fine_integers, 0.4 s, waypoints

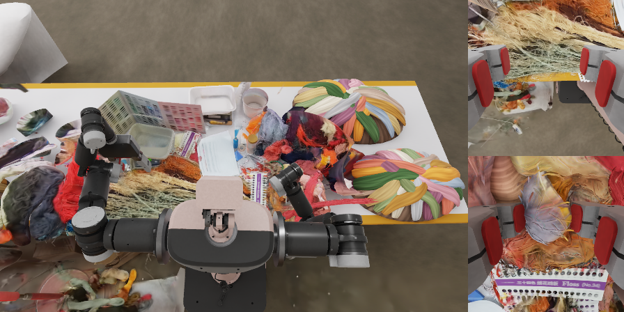R 332 -325 89, 12 -12 -99, -99 5 -13, 61. L 347 412 328, 1 -3 -100, 0 -100 3, 104. Camera -170 -33 1473, 46 0 -89, 2 -100 1
33196,-32539,8928,-21388,22742,-2675,6092,34665,41236,32834,31101,-63,206,10364

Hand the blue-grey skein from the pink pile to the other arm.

33257,-32457,9632,-21415,22721,-2651,6049,34640,41231,32811,31100,-68,193,10600
